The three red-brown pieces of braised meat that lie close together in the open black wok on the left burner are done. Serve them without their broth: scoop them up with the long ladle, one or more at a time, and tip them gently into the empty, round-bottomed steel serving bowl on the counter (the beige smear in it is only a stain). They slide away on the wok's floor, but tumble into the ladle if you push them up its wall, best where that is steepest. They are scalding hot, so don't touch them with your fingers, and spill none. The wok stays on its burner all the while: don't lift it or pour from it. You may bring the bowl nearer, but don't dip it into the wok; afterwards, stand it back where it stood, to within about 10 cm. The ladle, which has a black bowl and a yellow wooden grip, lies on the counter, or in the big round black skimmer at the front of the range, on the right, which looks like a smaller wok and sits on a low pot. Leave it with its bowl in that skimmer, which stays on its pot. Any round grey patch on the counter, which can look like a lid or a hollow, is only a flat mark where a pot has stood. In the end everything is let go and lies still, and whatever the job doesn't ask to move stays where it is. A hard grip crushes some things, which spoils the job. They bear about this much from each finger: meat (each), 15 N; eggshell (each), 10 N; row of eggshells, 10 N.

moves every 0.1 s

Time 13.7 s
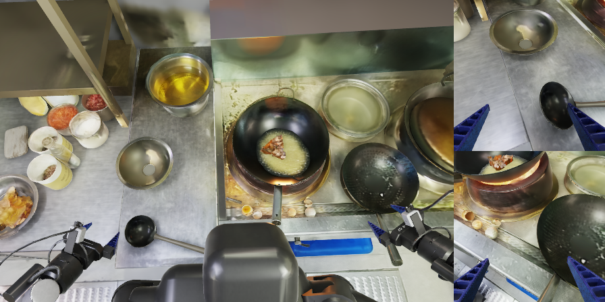C565 R631752304459560569585498553104e623673212 L397754294526559577595499469103e408701183

R496501499
R492502498
R488503497501499501500
R487503497
R486504497501498500500
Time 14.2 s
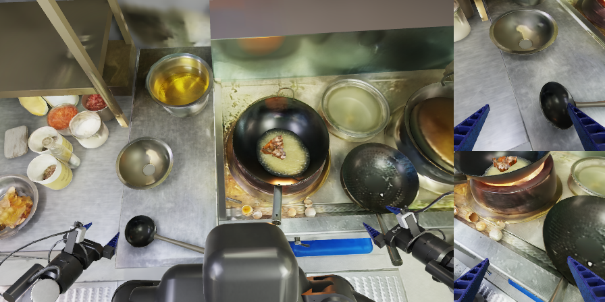C565 R626754303458559569584498554104e622673210 L397754294526559577595499469103e408701183

R485504496
R486504496500499501493
R486503496500499501493
R486503496501498500500
R485504496
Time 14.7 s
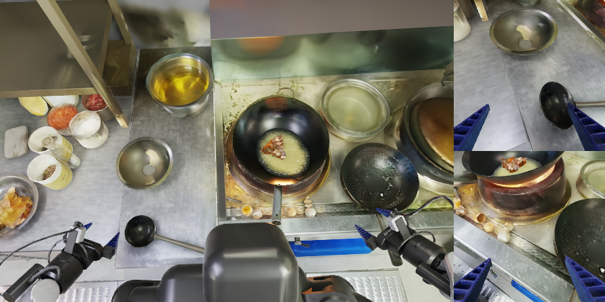C565 R619755302455558569583498556098e621673208 L397754294526559577595499469103e408701183

R485504496
R485504495500499501500
R488503496
R488503497501499501495
R486504497501498500495
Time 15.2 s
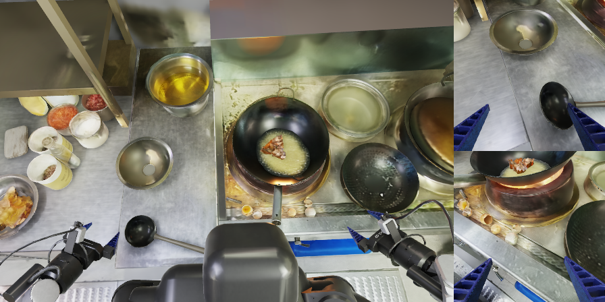C565 R612757300454557568582498557095e620674205 L397754294526559577595499469103e408701183

R486504496
R485503497501498501500
R485504496
R485503497
R485503496501499500500
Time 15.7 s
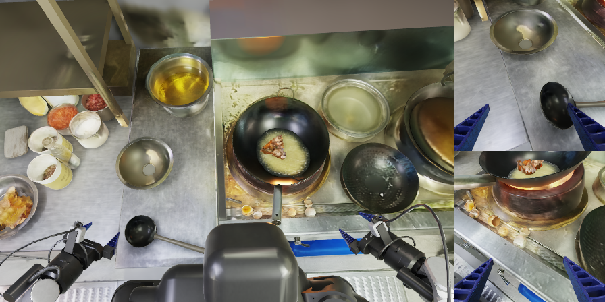C565 R606758299452555568581498559093e619675203 L397754294526559577595499469103e408701183

R486504495501498500500
R486504496
R486503497500499501500
R485503497500498501500
R486504496
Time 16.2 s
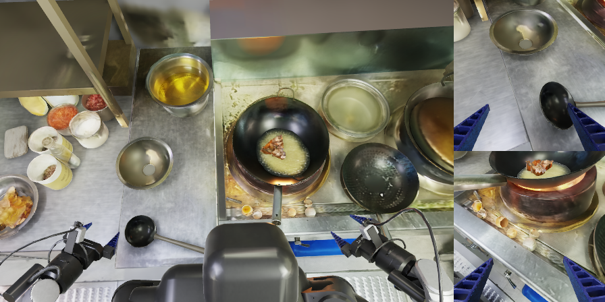C565 R599760297450555567579499561093e618675202 L397754294526559577595499469103e408701183

R485504496501499500500
R485503496501499501500
R485503496
R485503498501498500500
R485503497501498500492
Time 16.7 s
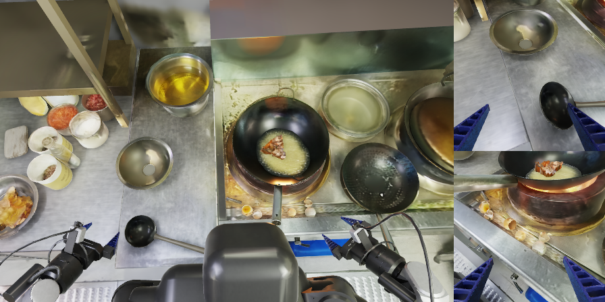C565 R591762295448554566578498562092e617677200 L397754294526559577595499469103e408701183

R486503497501499501491
R485503497501499501495
R485503497
R485503497501498501500
R485503497
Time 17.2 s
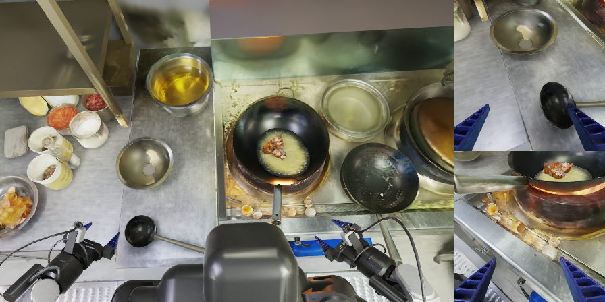C565 R584764294446552566577499564085e616678199 L397754294526559577595499469103e408701183

R485503497
R485503497501498500500
R485503497501498501495
R485503497501499501495
R485503497
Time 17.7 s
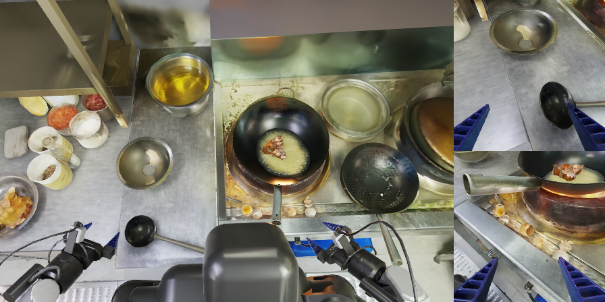C565 R577766292444551565576499565081e616680198 L397754294526559577595499469103e408701183

R485502497501498500500
R485502497
R486503497501499501500
R485503497
R485503497501499501500
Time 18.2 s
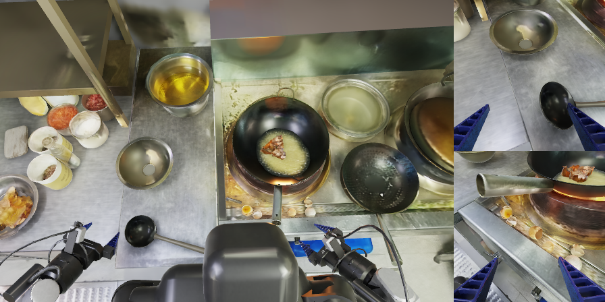C565 R570767291443550565574499567081e615682198 L397754294526559577595499469103e408701183

R485502497501498501500
R486503497
R485503497501498500500
R484502497
R485502497501499501500
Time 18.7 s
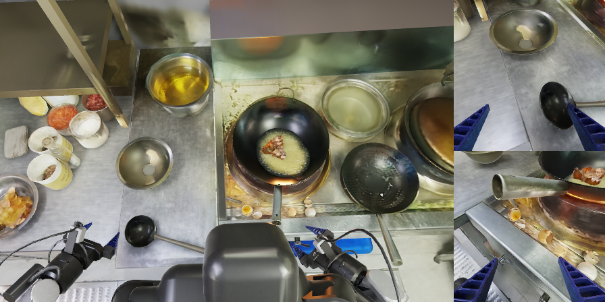C565 R562769289440549564572498569081e615685198 L397754294526559577595499469103e408701183

R485503497
R486503497501499500500
R485502497501498500500
R485502497501498501491
R485503497501498501491
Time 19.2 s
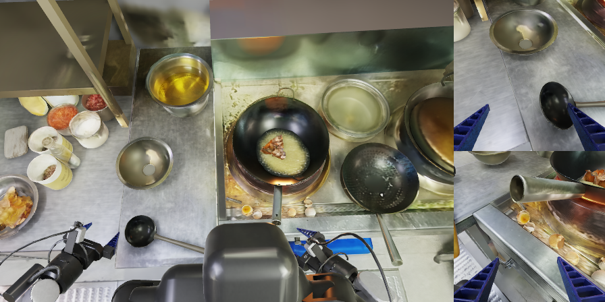C565 R555771288438547563571498571075e615688198 L397754294526559577595499469103e408701183

R485503498501499501495
R485503498
R485502497501499501500
R485502497501498501500
R486503497
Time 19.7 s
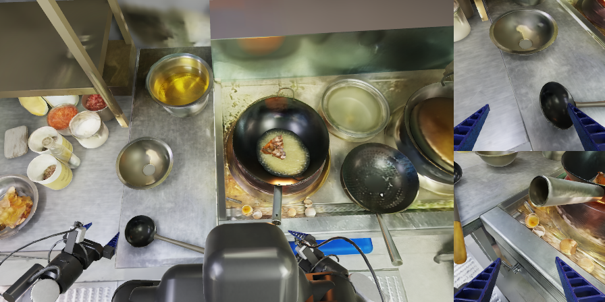C565 R548772286437546562569498572073e615692199 L397754294526559577595499469103e408701183

R486503497501499500500
R485502497501498500500
R485501497501498501500
R485502497501498501500
R485502497501498501500
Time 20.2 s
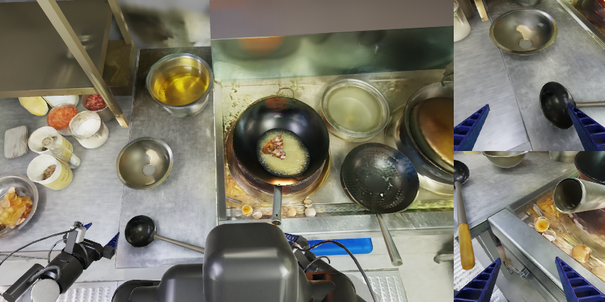C565 R541774285435545561568498574073e615695200 L397754294526559577595499469103e408701183

R485502497
R486503497501498500500
R485502497
R486502497501498501500
R485501497501497501495
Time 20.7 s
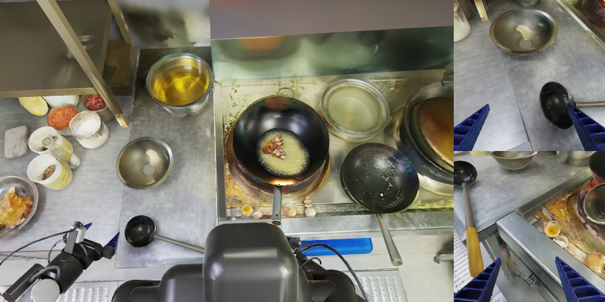C565 R533775283432543559565498576072e615699202 L397754294526559577595499469103e408701183

R485502497501497501495
R486502496501497500500
R486503496500497500500
R486502497500497500500
R485501497501497501500
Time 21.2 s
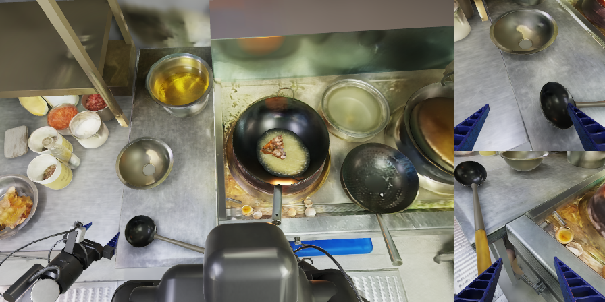C565 R526776282429542556561498579069e616703207 L397754294526559577595499469103e408701183

R485501496501497501500
R486502496501497500500
R487502497501497500500
R486501497500496501500
R486502496500496500500
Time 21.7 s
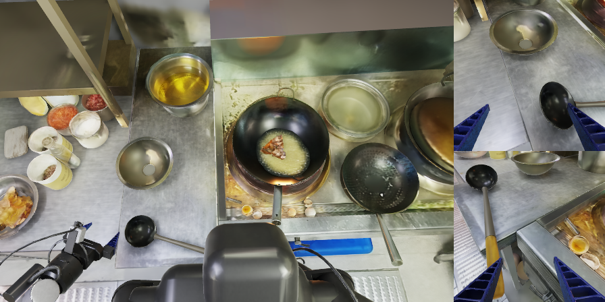C565 R519776280425540552557498582069e617708212 L397754294526559577595499469103e408701183

R487502496501496500500
R486501496501496501500
R486501497500496501500
R486501497500496500500
R486502496501496500500
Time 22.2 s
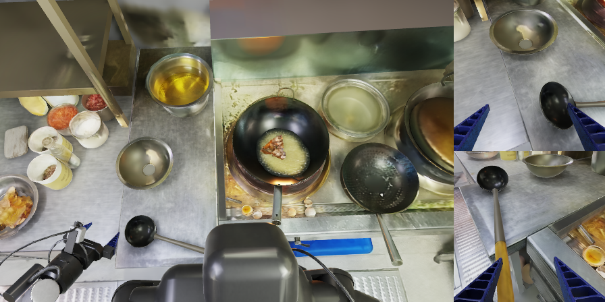C565 R511776279421539547551497586069e618712220 L397754294526559577595499469103e408701183

R486501496501496501500
R486501496500496501500
R486501497500496500500
R487501497501496500500
R488501497501497500500
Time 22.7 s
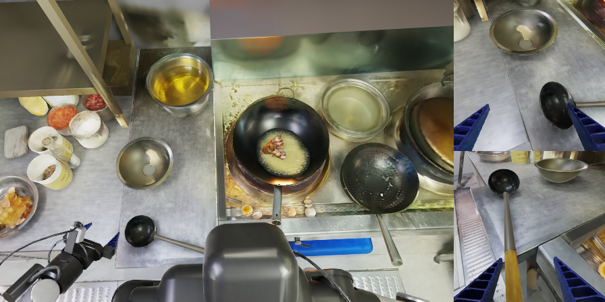C565 R505776277418538543545497589069e617715226 L397754294526559577595499469103e408701183

R490501497500497500500
R490501497500497500500
R492501498500497500500
R492501498
R494501499501498500500
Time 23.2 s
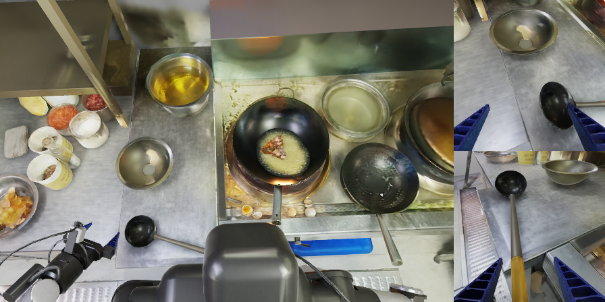C565 R499776276416537539541497591069e616718232 L397754294526559577595499469103e408701183

R494501498
R494502499500498500500
R495501499
R496501500501498500500
R496501499
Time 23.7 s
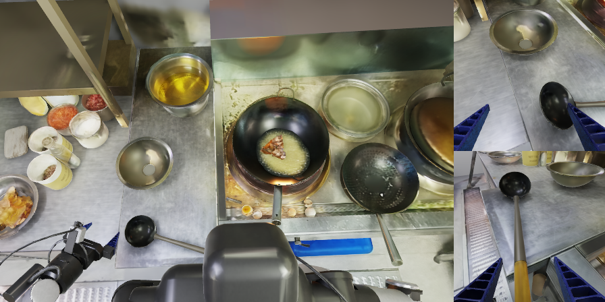C565 R497776275414537537538497592069e615720235 L397754294526559577595499469103e408701183

R496501499
R496501499
R497501499500499500500
R497501499
R497501499500498500500
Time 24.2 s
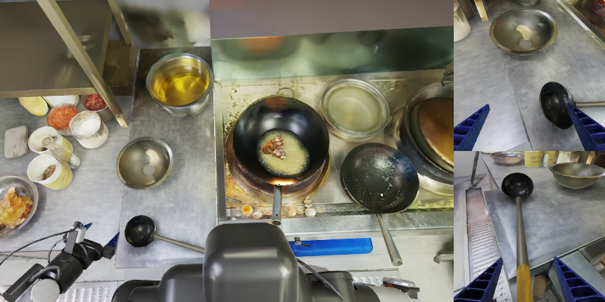C565 R495776275414536535537497593069e615721236 L397754294526559577595499469103e408701183

R498501500
R499501500
R498502499
R497501499
R497501500500499500500
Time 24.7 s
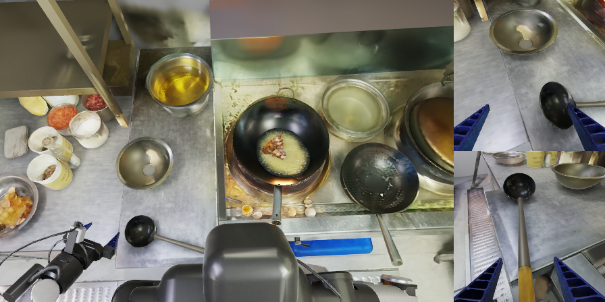C565 R494777274413536534536497593069e614722237 L397754294526559577595499469103e408701183

R497501500
R497501500
R498501499
hold
hold
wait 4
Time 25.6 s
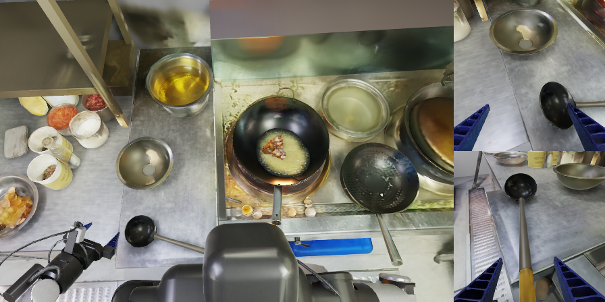C565 R493777274413536534535497594069e614722239 L397754294526559577595499469103e408701183

R500506500500498500472
R500512500500498499472
R500514500500498499484
R499512499
R500512500500498499500
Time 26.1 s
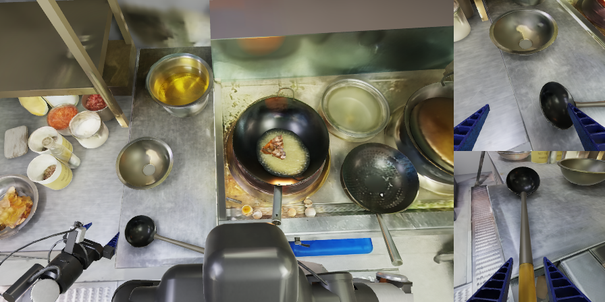C565 R492782274412537531532497595042e612724239 L397754294526559577595499469103e408701183

R500511500
R499509500
R499508500500499500500
R500507500
R500506500
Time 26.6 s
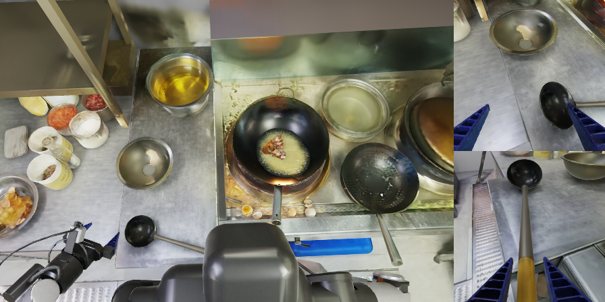C565 R492787274412538529530497595042e611725240 L397754294526559577595499469103e408701183

R500505500500499500500
R500505499e499501504
R500505500
R500505499500499499500
R500504499
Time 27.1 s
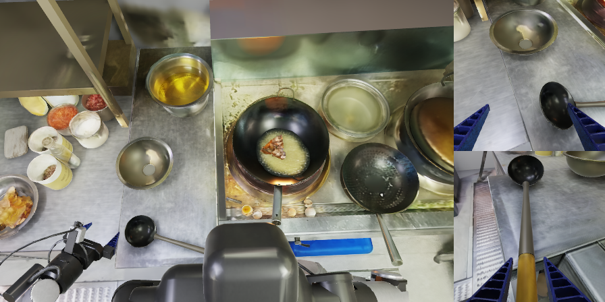C565 R492789274412538528529497596042e610726241 L397754294526559577595499469103e408701183

R500503500
R500503500
R499503499499499500500
R500503499
R500503500
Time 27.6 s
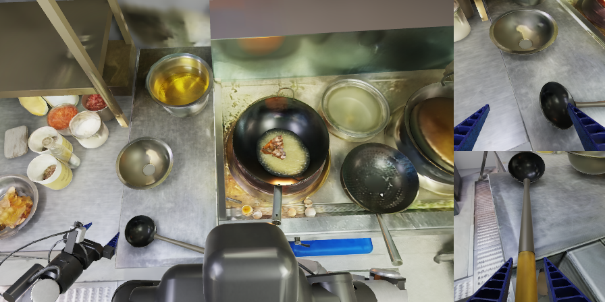C565 R492791274412539527528497596042e610727242 L397754294526559577595499469103e408701183

R500503500
R499503499
R500503499
R500503499500499500500
R500503500
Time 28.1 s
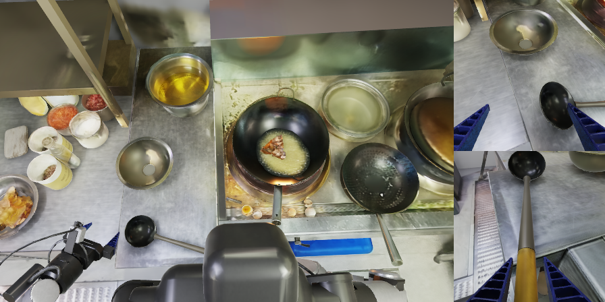C565 R492793274412539527528497596042e609727241 L397754294526559577595499469103e408701183

R499502500
R500501499500499500460
R500500500500500500460
R500499500500500500472
R500499500500500500475
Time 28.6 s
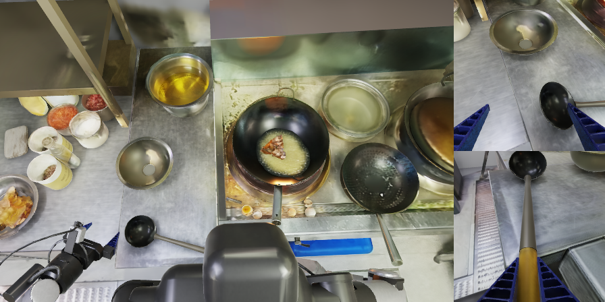C565 R492793274412539526527497596025e609727242 L397754294526559577595499469103e408701183

R500500500500500500475
R500500500500500500475
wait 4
R500494501
R500489503
R498476508500501501490
R496465511
R494454516499501504490
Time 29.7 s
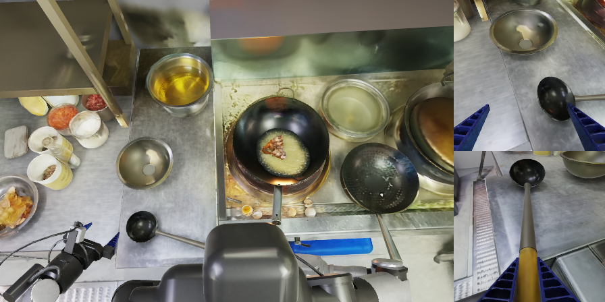C565 R493784278413540528530498595025e612723249 L397754294526559577595499469103e408701183

R493448519497501506490
R491444521496501509490
R490445522496501511490
R491452520496501510490
R492458517496501509490
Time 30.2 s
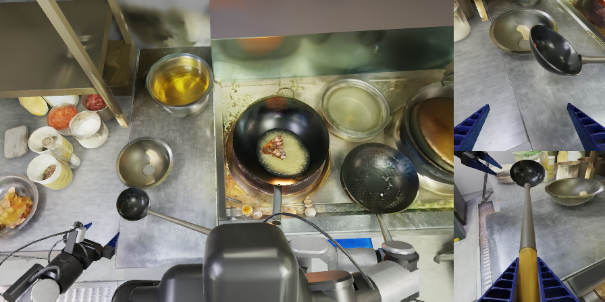C565 R491761289409530529533510594025e616714259 L397754294526559577595499469103e408701183

R494470511498501506490
R495479507499500505490
R497489503
R498494501
R499498499
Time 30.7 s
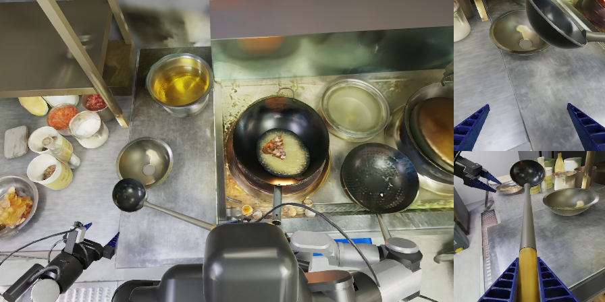C565 R489754292408525529533514593025e617712260 L397754294526559577595499469103e408701183

R499498499
R499498499
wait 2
R499498500e500500501
R498494503500500502490e500500501
R498488507499501504490e500500499
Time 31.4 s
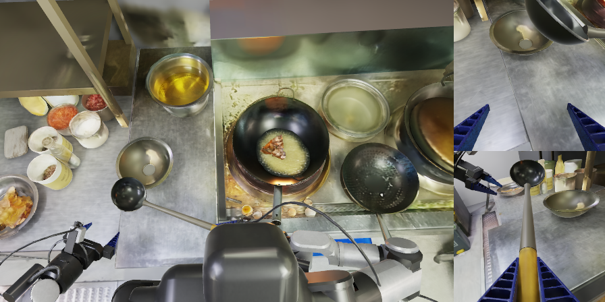C565 R489753292407524529533515593025e617712260 L397754294526559577595499469103e408701183

R498483510498501506490e501501497
R498479513497501507490e501501496
R499475516497502509490e501501495
R501471518497502510490e502501494
R503469518497501510490e502500494
